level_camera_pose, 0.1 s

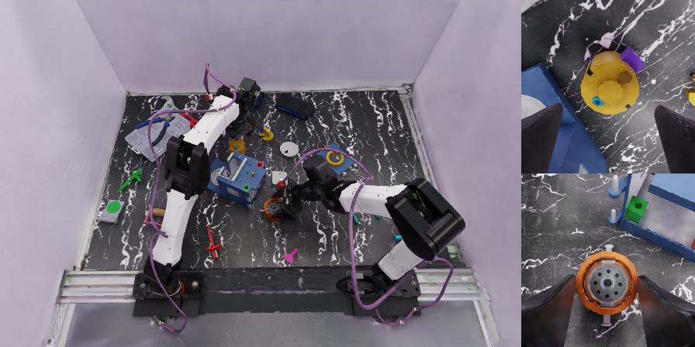R 31 896 402, -88 48 2, 1 -1 100, 59. L -97 883 643, -26 92 30, 76 1 65, 86. Camera 962, -1 87 50, 100 1 0
R508724351412548502501499600059 L476721411474592530576501565086

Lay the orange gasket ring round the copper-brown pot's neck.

R507724351413550501502500600019
